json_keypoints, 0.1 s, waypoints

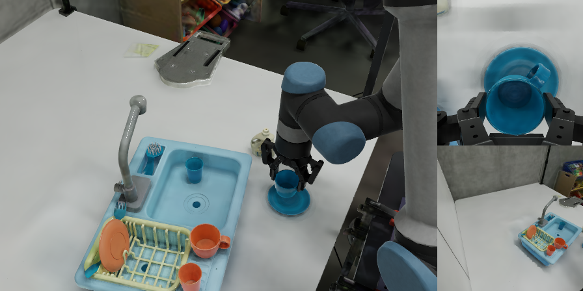R 381 -151 73, -1 0 -100, -100 7 1, 54. Camera 215 508 887, 31 -61 -73, -89 -46 0
{"arm": {"points": [381.6, -151.7, 193.2, 417.7, -154.1, 73.0, 343.8, -148.8, 73.5]}}

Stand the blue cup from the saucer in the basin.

{"arm": {"points": [380.4, -151.1, 195.0, 397.4, -152.5, 75.0, 363.5, -150.0, 75.0]}}
